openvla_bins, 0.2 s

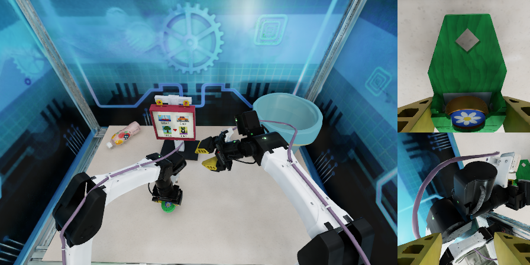R 9 81 623, -86 24 45, 43 81 39, 46. L -122 284 775, 3 75 66, 99 9 -15, 56. Camera 807, -1 -69 -72

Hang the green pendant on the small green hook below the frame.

128 128 128 128 128 128 127 127 113 131 155 130 121 39
